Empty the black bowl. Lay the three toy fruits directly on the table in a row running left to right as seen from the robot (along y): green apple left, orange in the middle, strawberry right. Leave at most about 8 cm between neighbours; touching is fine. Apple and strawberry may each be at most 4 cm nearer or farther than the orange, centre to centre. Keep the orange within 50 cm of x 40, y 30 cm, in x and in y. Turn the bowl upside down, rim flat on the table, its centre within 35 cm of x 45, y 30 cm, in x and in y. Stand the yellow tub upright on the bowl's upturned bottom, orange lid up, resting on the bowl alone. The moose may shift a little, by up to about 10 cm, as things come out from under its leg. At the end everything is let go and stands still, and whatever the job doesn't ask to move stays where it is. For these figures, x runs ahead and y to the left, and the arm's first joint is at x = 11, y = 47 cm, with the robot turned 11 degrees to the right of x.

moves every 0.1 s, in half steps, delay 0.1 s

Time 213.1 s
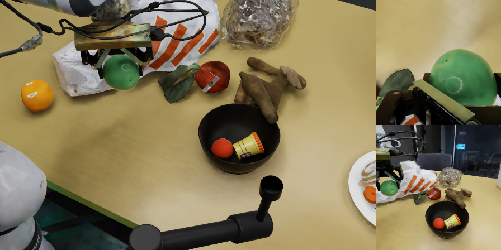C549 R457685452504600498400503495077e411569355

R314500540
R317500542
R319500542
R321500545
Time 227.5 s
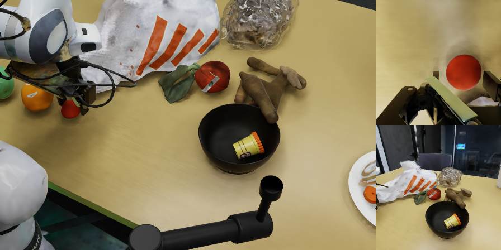C549 R433711452501600500413501549056e412568368

hold
hold
hold
hold
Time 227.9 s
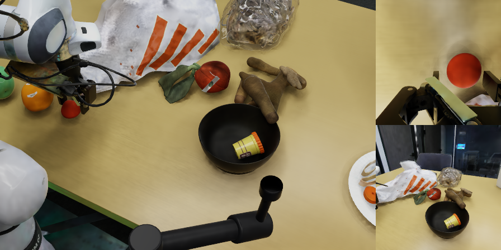C549 R433711452501600501413501549056e412568366

hold
R498468498
R498434498
R502380500
R506334502
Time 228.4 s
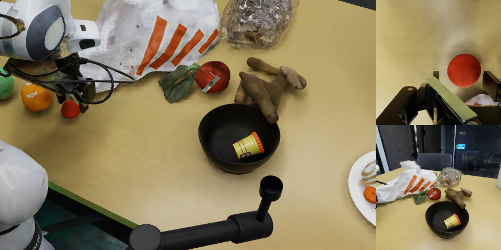C549 R433707452502600499413502549056e410568363

R557354488502514504506
R604392470502526504506
R649446453500534506500
R676484443496538506500
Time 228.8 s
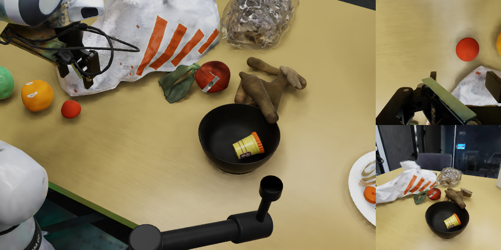C549 R442688450503600500418502557062e403571349

R688502444494538506500
R689508448494538506500
R689510454494538506500
R690512460494538506500
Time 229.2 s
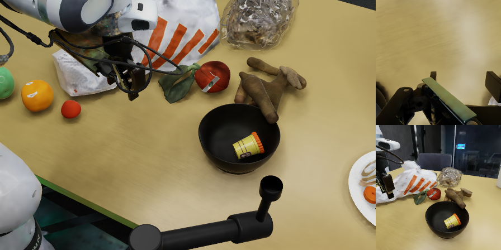C549 R468686439503600499433503574062e404570351

R694514461494538506500
R700516463494540506500
R704518463494540504500
R706520463494542504500
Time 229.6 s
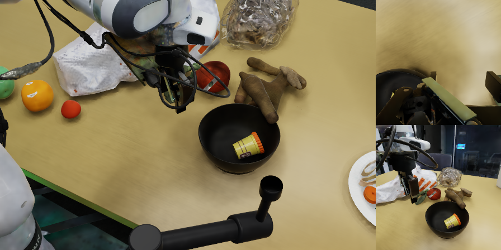C549 R494686431502600497450503586062e413568361

R690522466494540504500
R676522469494536504500
R639520480494528504500
R605518486494520504500
